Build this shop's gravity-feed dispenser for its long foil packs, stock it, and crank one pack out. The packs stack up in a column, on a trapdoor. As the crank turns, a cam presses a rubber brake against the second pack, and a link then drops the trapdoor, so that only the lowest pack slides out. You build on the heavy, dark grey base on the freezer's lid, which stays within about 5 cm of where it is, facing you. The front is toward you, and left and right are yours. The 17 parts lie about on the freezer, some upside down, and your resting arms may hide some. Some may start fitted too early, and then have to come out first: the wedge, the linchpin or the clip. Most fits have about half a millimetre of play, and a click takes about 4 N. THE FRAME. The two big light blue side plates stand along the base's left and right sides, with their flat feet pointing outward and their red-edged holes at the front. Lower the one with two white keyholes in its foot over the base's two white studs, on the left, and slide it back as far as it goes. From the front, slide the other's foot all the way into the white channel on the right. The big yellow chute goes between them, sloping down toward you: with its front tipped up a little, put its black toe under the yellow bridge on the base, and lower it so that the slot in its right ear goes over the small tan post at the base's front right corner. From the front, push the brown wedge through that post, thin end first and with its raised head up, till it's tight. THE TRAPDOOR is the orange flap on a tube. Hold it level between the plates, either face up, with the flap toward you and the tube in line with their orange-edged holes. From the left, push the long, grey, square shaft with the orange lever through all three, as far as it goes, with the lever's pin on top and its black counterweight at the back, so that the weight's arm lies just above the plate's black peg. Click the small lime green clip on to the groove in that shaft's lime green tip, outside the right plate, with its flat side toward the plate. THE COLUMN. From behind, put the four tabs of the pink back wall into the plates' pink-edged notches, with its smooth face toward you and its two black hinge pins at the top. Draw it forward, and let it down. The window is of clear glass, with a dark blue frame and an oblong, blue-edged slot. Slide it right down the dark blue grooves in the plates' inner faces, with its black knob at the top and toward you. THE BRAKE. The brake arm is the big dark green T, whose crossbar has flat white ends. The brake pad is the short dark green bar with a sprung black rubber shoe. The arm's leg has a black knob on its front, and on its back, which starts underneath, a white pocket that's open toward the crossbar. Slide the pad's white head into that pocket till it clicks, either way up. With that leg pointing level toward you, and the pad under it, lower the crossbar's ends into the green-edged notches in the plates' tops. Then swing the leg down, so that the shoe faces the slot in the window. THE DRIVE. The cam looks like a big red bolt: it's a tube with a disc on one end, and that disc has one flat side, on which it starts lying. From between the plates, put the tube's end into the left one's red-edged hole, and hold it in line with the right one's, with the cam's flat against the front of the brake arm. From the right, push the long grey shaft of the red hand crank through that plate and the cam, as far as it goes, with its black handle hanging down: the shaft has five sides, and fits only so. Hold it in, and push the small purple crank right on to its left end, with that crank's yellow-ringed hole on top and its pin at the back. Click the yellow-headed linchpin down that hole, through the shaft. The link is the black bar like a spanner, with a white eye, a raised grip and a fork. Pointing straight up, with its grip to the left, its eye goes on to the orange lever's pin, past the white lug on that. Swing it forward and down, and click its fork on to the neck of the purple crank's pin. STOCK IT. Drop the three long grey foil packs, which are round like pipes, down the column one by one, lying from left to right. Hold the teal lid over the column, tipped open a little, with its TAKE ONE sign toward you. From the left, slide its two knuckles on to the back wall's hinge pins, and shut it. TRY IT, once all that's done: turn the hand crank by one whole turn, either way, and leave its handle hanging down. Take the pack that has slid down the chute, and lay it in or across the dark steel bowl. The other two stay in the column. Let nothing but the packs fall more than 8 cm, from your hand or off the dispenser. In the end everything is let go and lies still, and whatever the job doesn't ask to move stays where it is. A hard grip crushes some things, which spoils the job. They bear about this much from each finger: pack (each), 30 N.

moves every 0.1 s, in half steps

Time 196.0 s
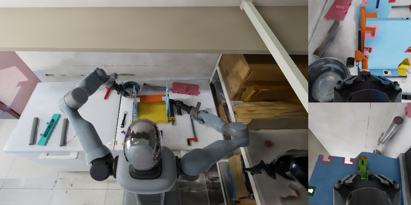C556 R525766436413494549500599511016e617713334 L447764442557582501502500400000e396663360

hold
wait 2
R502496500500502500490
R504494501500504500490
R501496504
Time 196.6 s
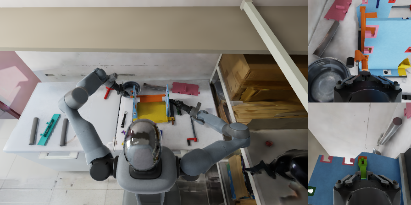C556 R525766435414494550500599511016e617712333 L447764442557582501502500400000e396663360

R499496508
R499494510
R498494512
R500494514
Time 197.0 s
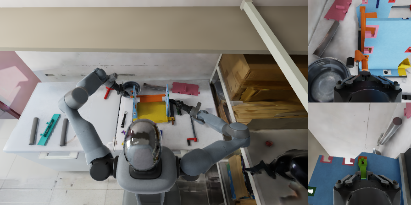C556 R525766436413494550500599511016e617712334 L447764442557582501502500400000e396663360

R500500500
R500500500500500500490
hold
hold
